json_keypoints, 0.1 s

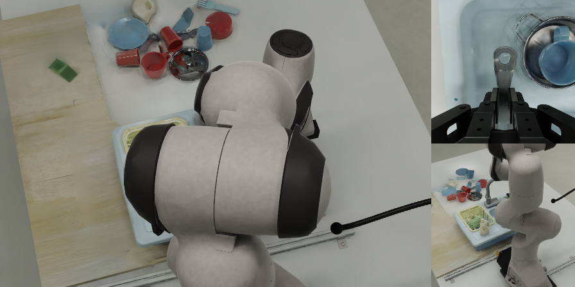R 321 -178 130, -3 -1 -100, 3 100 -1, 10. Camera -243 109 1294, 45 -12 -88, -26 -96 0
{"arm": {"points": [323.7, -176.4, 250.3, 320.2, -193.0, 130.5, 321.1, -162.6, 130.2]}}

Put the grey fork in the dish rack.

{"arm": {"points": [313.4, -136.1, 285.0, 309.7, -147.4, 165.2, 305.5, -127.8, 165.2]}}
